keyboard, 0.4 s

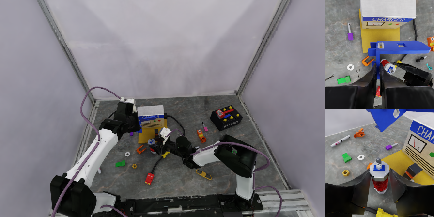R -66 771 417, -89 7 45, 45 0 89, 41. L -142 674 464, 16 72 68, 97 -24 2, 6. Camera 893, -1 76 66, 100 2 0

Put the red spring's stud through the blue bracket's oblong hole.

R> d1 f1 w2 k1 q16 x41 L> r1 x6
